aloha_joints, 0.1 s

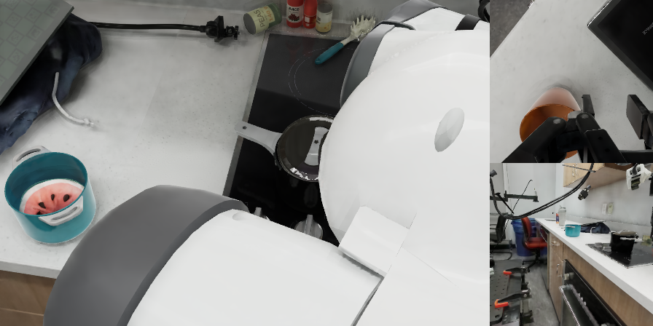R joints -26 16 4 -107 -2 125 26, 584 -240 118, 3 -2 -100, 73 68 1, 36. Camera 70 -61 755, 63 14 -76, 18 -98 -3
[-0.453, 0.281, 0.069, -1.865, -0.027, 2.186, 0.457, 0.41]

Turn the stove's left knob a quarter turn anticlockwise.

[-0.422, 0.228, 0.092, -1.948, -0.067, 2.230, 0.421, 0.29]
